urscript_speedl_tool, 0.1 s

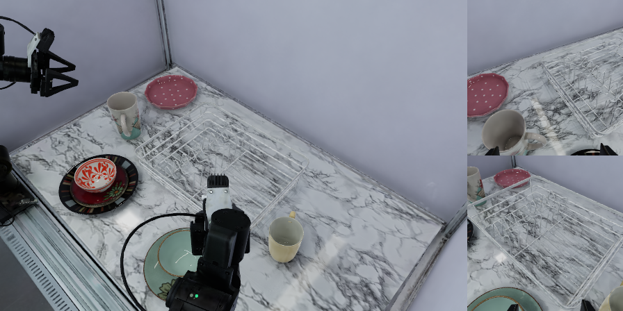R -25 595 404, -4 38 93, 100 0 5, 41. L -410 539 778, 86 37 36, 38 0 -92, 71. Camera 865, 0 73 68, 100 0 0

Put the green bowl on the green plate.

halt
